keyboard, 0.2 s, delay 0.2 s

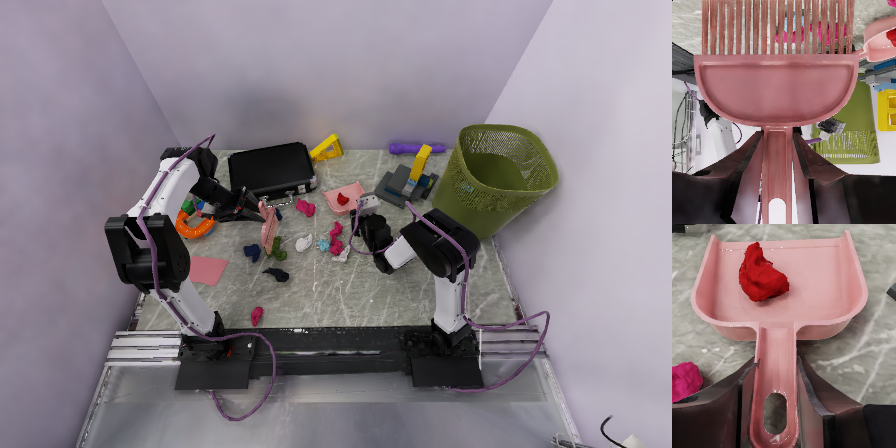R 85 821 532, -32 25 92, 94 -1 33, 26. L -194 669 428, 58 81 -6, 14 -2 99, 22. Camera 858, 2 86 52, 100 -2 0

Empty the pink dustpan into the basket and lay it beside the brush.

R> d4 r23 s5 i2 j1 x26 L> d7 f1 w2 e1 j2 x22
